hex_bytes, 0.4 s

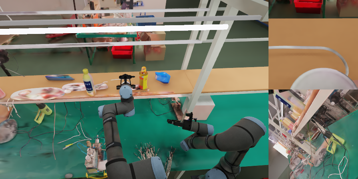R 253 940 621, -97 0 24, 16 77 62, 87. L -65 779 845, -5 58 81, 100 0 6, 60. Camera 1286, 0 70 72, 100 0 0

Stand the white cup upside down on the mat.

8008008008008008000005289374A07075E44DDC61
